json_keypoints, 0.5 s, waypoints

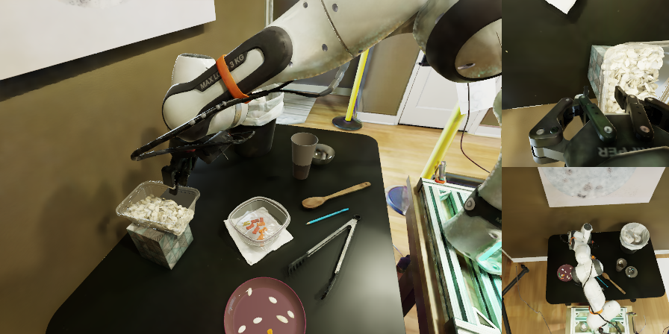R 757 174 188, 23 19 -95, -8 98 18, 47. Camera 364 560 628, 33 -73 -60, -92 -39 -3
{"arm": {"points": [729.4, 151.0, 302.9, 759.6, 141.0, 182.3, 754.1, 207.1, 194.3]}}

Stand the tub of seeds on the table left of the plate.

{"arm": {"points": [739.1, 155.9, 293.7, 772.7, 145.8, 174.0, 766.7, 212.4, 186.0]}}
